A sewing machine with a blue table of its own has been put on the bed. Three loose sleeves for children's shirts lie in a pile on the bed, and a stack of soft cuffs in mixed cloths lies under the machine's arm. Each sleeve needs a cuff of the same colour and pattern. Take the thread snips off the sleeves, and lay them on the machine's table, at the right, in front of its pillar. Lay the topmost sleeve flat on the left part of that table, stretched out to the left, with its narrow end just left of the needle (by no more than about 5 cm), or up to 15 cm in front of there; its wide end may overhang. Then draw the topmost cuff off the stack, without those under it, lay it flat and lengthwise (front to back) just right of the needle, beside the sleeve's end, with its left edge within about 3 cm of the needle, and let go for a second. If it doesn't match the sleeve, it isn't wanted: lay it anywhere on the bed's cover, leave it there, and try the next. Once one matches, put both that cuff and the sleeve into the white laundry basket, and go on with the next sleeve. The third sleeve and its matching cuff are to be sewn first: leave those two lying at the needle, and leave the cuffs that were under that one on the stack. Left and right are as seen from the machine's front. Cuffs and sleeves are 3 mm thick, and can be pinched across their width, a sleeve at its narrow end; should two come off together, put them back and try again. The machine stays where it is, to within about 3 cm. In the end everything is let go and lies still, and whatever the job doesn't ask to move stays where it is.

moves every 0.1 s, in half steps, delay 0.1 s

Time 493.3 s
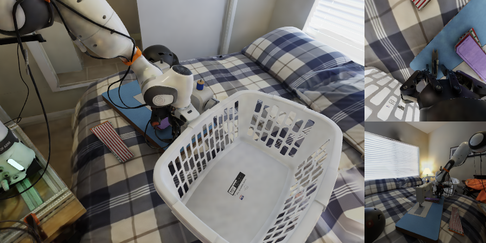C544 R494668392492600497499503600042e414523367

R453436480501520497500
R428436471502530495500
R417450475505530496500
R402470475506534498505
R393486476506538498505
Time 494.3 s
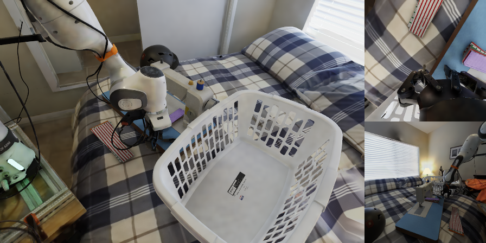C544 R473663380497600500534501594060e403509364

R405490484501540497513
R418488490502534499510
R413490487502536499500
R410492486502538499500
R422492488502532499500
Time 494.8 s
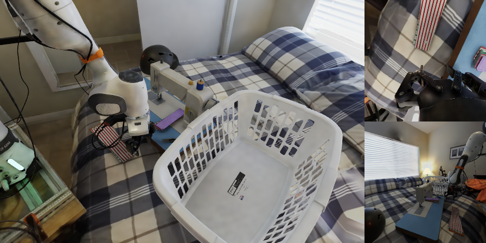C544 R460665376499600500555501584075e398505364

R430504492502528499500
R442510495502524499500
R450516499502522499500
R457518500502518499500
R465518505502514499500
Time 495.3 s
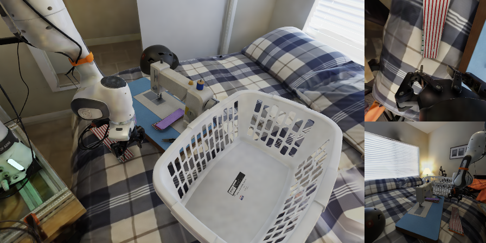C544 R449667372500600499568500573075e397504365

R476520510502510499500
R484522513503506501500
R488524513
R493524514
R494526511
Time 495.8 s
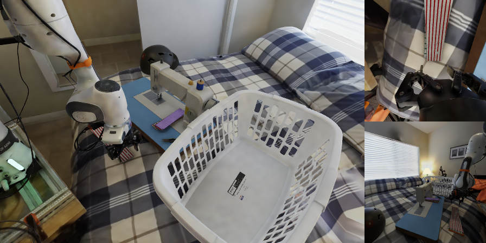C544 R445670371501600499571500570075e398505366

R496524512503504501500
R498518512
R501512513
R501508514
R504504516
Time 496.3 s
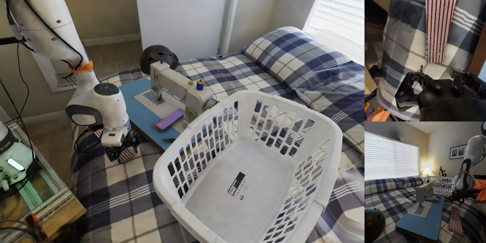C544 R444673371501600498572500569075e400507366

R504504516
R503504512
R500504506
hold
hold
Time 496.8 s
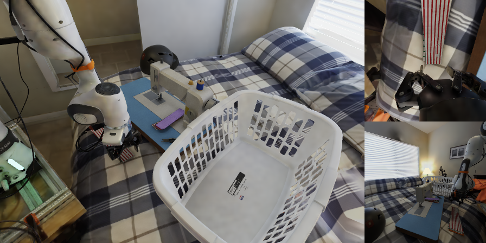C544 R445673373501600500573499568075e401507366

hold
hold
hold
hold
hold
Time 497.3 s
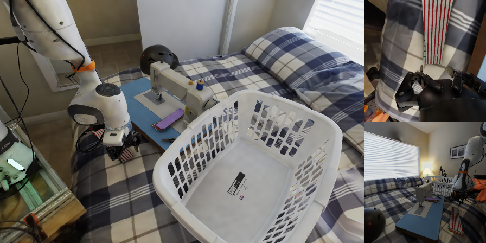C544 R445674373501600500573500569075e401508366

hold
hold
R500506500496500501500
R500514500
R502520499492500501500
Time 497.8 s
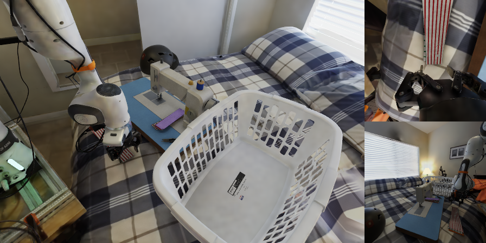C544 R444674373500600500573500569075e401508366

R501524497490502502500
R501526497492502501500
R502526499494504500500
R503524497496504500500
R506518493495504498500
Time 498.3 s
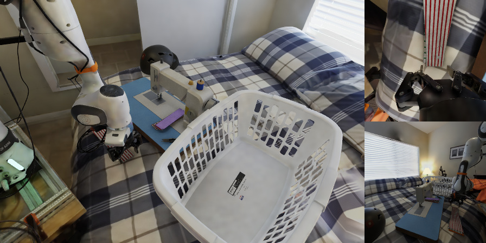C544 R444677373498600497572503570075e403510370

R507512495495504498500
R507508495
R506506498
R504504499
R503504497
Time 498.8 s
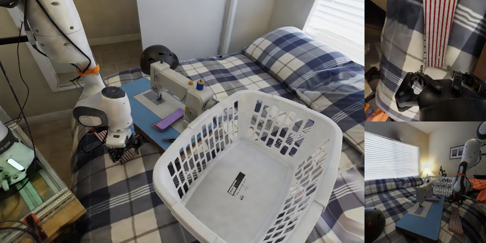C544 R444678373498600496572504569075e404512371

R501504497
R502504499
hold
hold
hold
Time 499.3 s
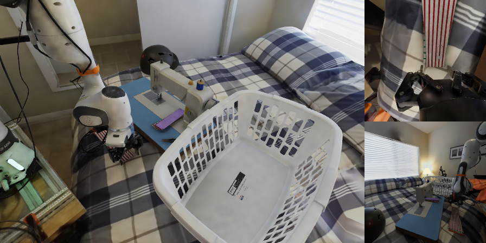C544 R444679373498600495573505568075e404512372

hold
hold
hold
hold
R500498500502498499471
R500498500502498499471
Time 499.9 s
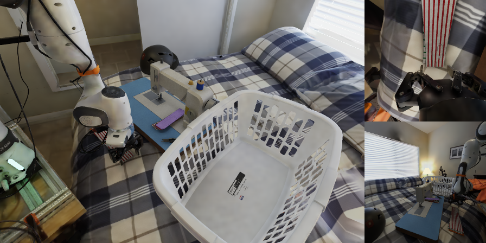C544 R445679372499600495573504568073e404512372

R498498501500498500475
R497500499501498502485
R497500499501498502489
R497500499501498502489
R497500499501498502489
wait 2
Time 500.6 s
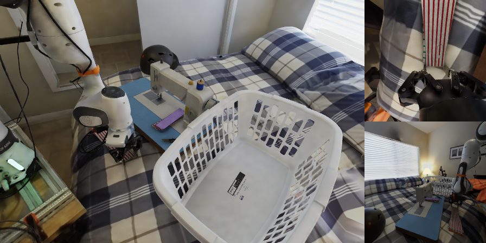C544 R445679372499600495573504568057e404512372

hold
hold
hold
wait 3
R493466505
R487434512502502499490
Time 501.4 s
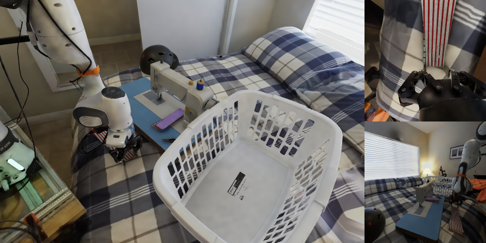C544 R445679372499600495573504569057e403511372

R476394527
R461362542
R446342558503502497490
R449374551505502496490
R444376553507504497490
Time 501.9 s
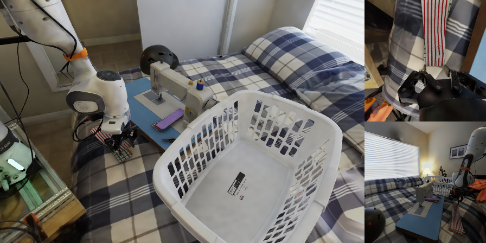C544 R442664377498600495572505570057e389501370

R440374550506506498490
R439362552506506498490
R436350567507506495490
R433344574511506496490
R433346581511506496490
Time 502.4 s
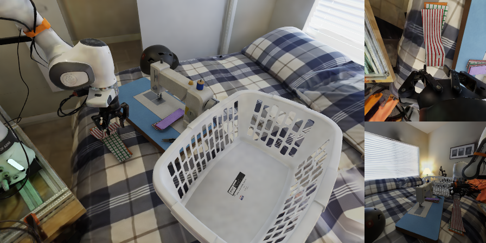C544 R433642386498600494571506570057e367489357

R431350586511506496490
R435360595511504496490
R435368601509504496490
R441382616508502499490
R446390629507504501490
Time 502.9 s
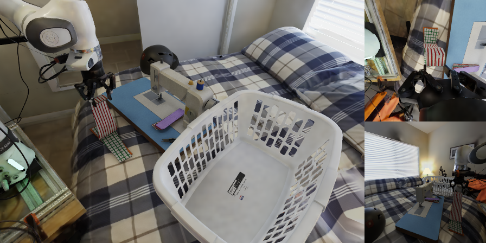C544 R422618400499600497571503570057e346487339

R458414631506504504490
R464434626504504505490
R470452620505504507490
R480470594505504507490
R483478597503504507490
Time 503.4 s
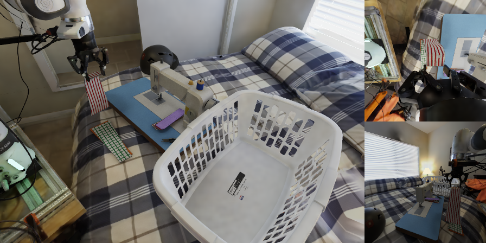C544 R416603418500600498570501571057e343488338

R483482604503504507490
R479480618503504507490
R481484603503504507490
R480488607503504507490
R482490611503504507490
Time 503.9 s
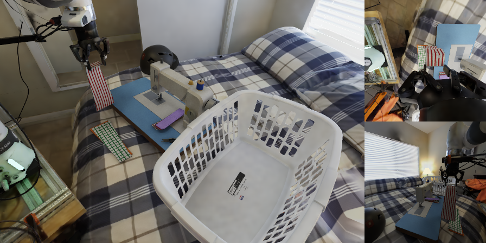C544 R414599431499600497569502572057e348487345

R480490622503504507490
R481492604503506507490
R481496609501506508490
R481498613502504510490
R479498625504504509490
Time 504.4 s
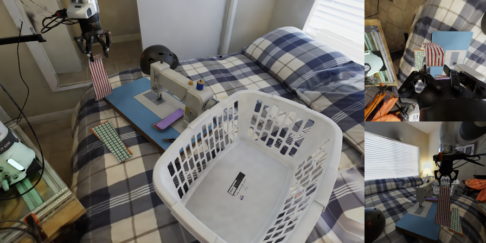C544 R413597445498600497569503572057e352487354

R480500607504504509490
R481502609503504507490
R481504613503504507490
R479504625503504507490
R478504606503504507490
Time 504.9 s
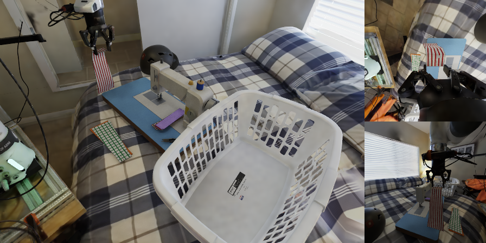C544 R412597460497600497568504573057e358488364

R488528600502504510490
R499550593502504510490
R503562589502504510490
R511576565503504507490
R517584543505504507490
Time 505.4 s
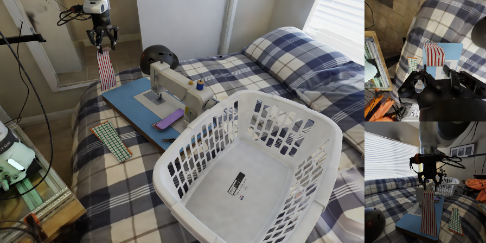C544 R413603471495600495568507573057e363492375

R523588521506504504490
R519566516508504503490
R519566505508502503490
R518568497510502503490
R521576487510502503490
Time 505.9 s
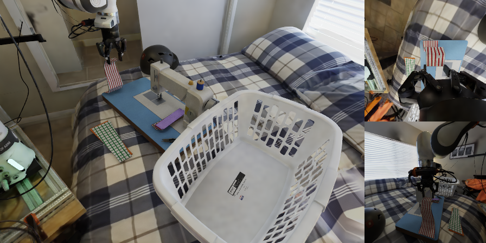C544 R419616470494600494568509572057e368496382

R515564494510502503490
R516568491508502503490
R518570491508502503490
R523580487508502503490
R517566493510504503490
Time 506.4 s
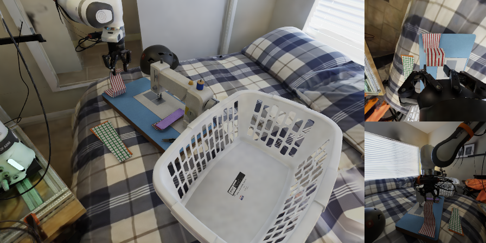C544 R424628464493600494568509573057e372498384

R519570493509504501490
R520572490509504501490
R525580486507502501490
R519566493507502501490
R522570491506502500490
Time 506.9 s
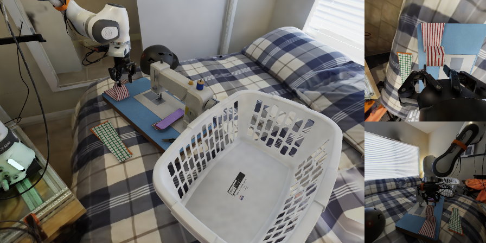C544 R429640458492600495568509573057e377501388

R524574490506502500490
R528582484508504499490
R522566491508504499490
R523566488506504500490
R522560491506502500490
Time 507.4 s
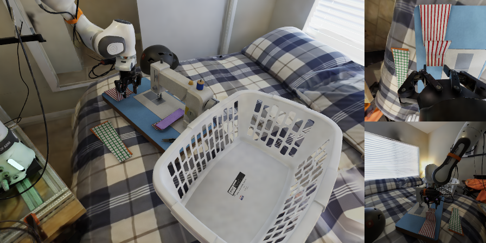C544 R434652452492600495568509573057e382506391

R523558493506502500490
R517544500506504500490
R518538501506504498490
R517532506507504497490
R518530508507502497490
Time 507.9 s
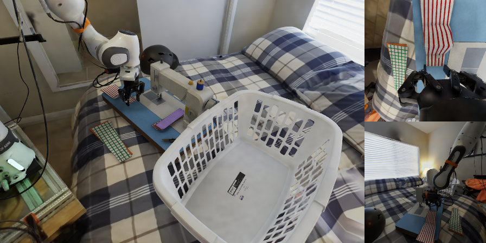C544 R438660447491599495568510573057e386510393

R516526509506502498490
R514522509506502498490
R515520511506504498490
R515520511506504498490
R517520510506504498490
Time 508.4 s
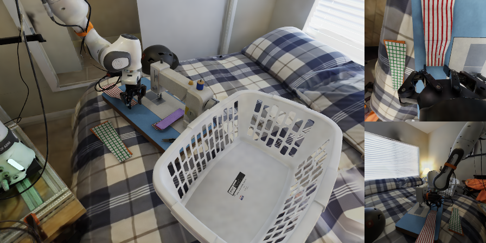C544 R440663445491599495568510573057e388511393

R517522510506504498490
R514518514506504498490
R511514517506502498490
R507512519506502498490
R506510521507502497490
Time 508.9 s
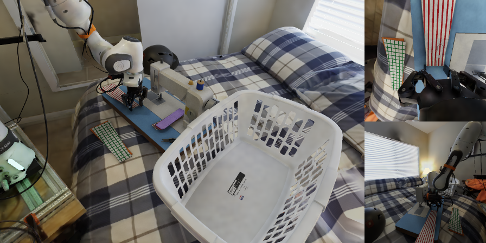C544 R441665443491599495568510573057e390513393

R506510519507504497490
R506510519506504498490
R502508516
R501506513
R500504511
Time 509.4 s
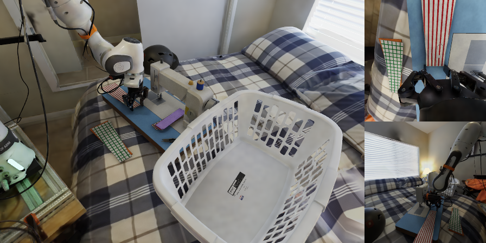C544 R442666445492600497569508572057e390513394

R500500504
hold
hold
hold
hold
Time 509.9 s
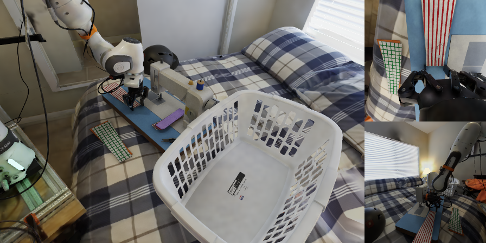C544 R442666446492600498569507572057e390514395

hold
hold
hold
R497498499500500500517
R497498499500500500517
R497498499500500500517
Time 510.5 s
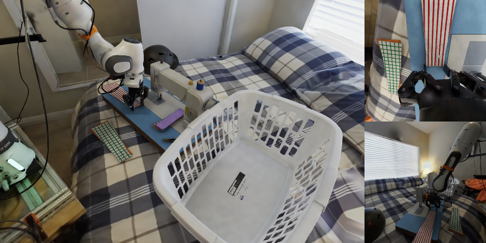C544 R442666446492600498569507572057e390514395

R497498499500500500508
hold
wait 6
R499476492502492499500
R499452486501482497500
R498448475502468495500
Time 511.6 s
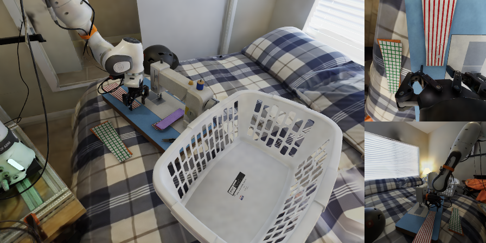C544 R442665446492600498568507573074e389513394

R500452463502456495500
R503468454502448495500
R510482449501444493500
R518494448502444495500
R521498451502442495500
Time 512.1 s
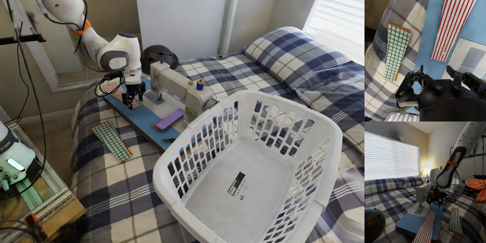C544 R443659440496600498546504589074e387508389

R529498454501442497500
R537496457501442497500
R544492459502442499500
R550490458503442501500
R557488460503442503500
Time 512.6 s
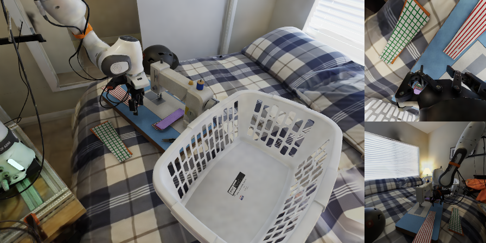C544 R448659431497600497512503599074e390507385

R563486459501440504500
R568486460501440504495
R569486462500442506495
R567486462500442506494
R567490462500442506500
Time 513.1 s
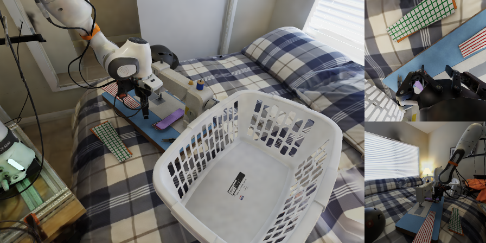C544 R459657423496600498477501597068e395507378

R565494463500442506500
R565498463502442506500
R563506464502442506500
R563512464502442506500
R549514476500458504500
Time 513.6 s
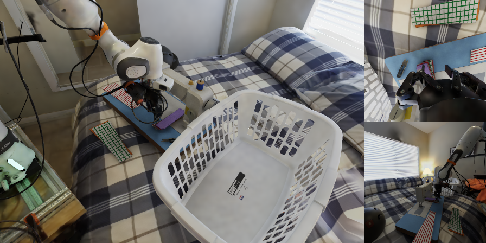C544 R468654415494600499444498583066e398508373

R542524481501464504500
R535528486501468502500
R533532487501470502500
R532528489501476502500
R529528493501484502500
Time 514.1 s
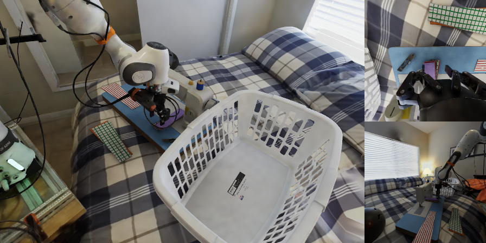C544 R473656410493600498428496569066e402510370

R527528498500488500500
R523528499500490500500
R522530500500492500500
R523530499500494500500
R524528501
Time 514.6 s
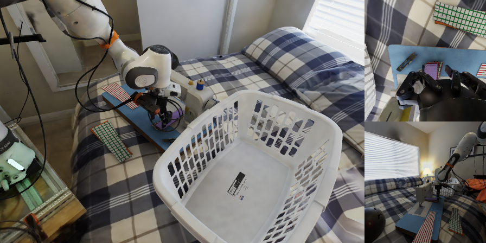C544 R474659409492600498424495565066e405512370

R524522501
R524518501
R522514502
R522512502
R522512500
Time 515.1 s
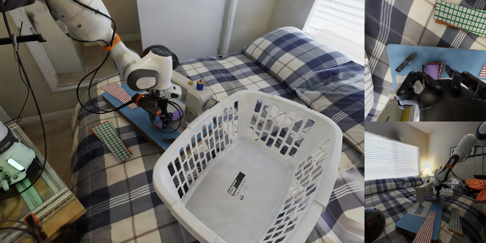C544 R474661409491600497424495565066e406514370

R522512500
R518510501
R513508501
R508506503
R501502504
